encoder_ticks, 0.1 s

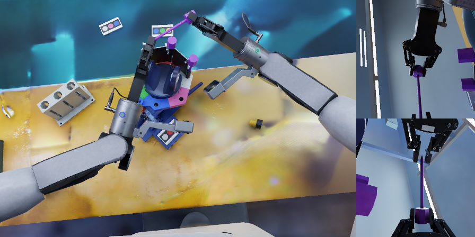R joints 47 39 -76 -67 -53 -11 -61, 529 -48 298, 40 78 47, -52 -23 82, 23. L joints -46 49 91 -112 42 50 26, 477 49 294, 88 -41 25, 34 14 -93, 17. Camera 151 -13 854, 25 3 -97, -9 -99 -6
2586,2495,1188,1285,1439,1920,1355,23,1522,2609,3082,777,2527,2614,2347,17

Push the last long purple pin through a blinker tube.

2586,2495,1188,1285,1439,1920,1355,0,1524,2611,3084,775,2527,2615,2348,22
